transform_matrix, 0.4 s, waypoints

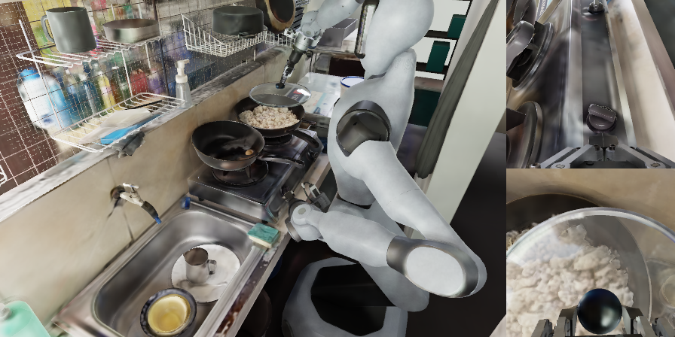R 465 -393 471, 39 13 -91, 32 -95 0, 46. L 212 91 249, 47 -77 -44, -65 3 -76, 0. Camera -82 953 998, 37 -73 -57, -89 -46 0
right matrix: 0.864 0.323 0.386 0.465 0.296 -0.946 0.131 -0.393 0.408 0.002 -0.913 0.471; gripper: 0.046
left matrix: -0.596 -0.653 0.468 0.212 -0.640 0.035 -0.767 0.091 0.485 -0.757 -0.439 0.249; gripper: 0.000

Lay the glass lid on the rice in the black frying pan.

right matrix: 0.829 0.407 0.384 0.472 0.368 -0.913 0.174 -0.311 0.422 -0.003 -0.907 0.470; gripper: 0.000
left matrix: -0.597 -0.653 0.466 0.212 -0.639 0.035 -0.769 0.091 0.486 -0.756 -0.438 0.249
